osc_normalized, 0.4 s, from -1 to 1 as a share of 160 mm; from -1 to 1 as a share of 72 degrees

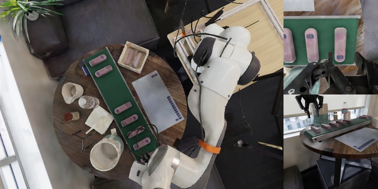R 589 341 135, 1 -1 -100, -2 100 -1, 45. Camera 510 96 963, -3 -7 -100, -89 45 0

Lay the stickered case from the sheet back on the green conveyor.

[0.000, 0.003, -0.002, 0.000, 0.000, 0.000, -0.04]
